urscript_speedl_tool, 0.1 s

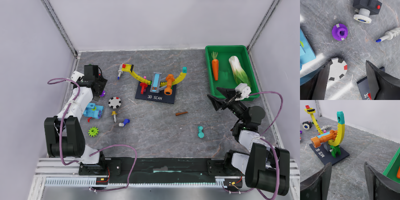R 262 745 443, -63 -15 76, 77 0 64, 55. L -297 830 526, -30 79 54, 42 -40 82, 62. Camera 948, -4 88 48, 100 4 0

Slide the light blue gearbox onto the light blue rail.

speedl(in_tool([0.000, 0.000, 0.000, 0.00, 0.00, 0.00]), a=5) # right
rq_move(83) # right
speedl(in_tool([0.010, -0.085, -0.010, 0.61, 0.33, 0.01]), a=5) # left
rq_move(57) # left
